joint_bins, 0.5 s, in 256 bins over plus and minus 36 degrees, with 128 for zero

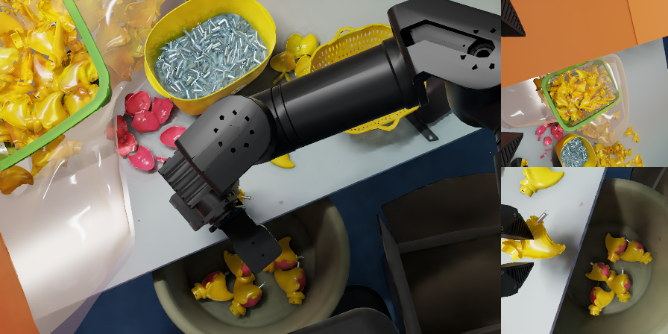R joints -91 -21 109 -104 19 -22 79, 348 4 58, 15 -9 -98, -35 93 -14, 29. L joints -25 138 12 -95 141 79 -3, 371 345 524, 52 -15 -84, -26 -97 2, 108. Camera 150 16 1026, 23 -8 -97, -34 -94 0

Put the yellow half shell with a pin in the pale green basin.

116 129 152 72 119 153 98 0 128 128 128 128 128 128 128 255
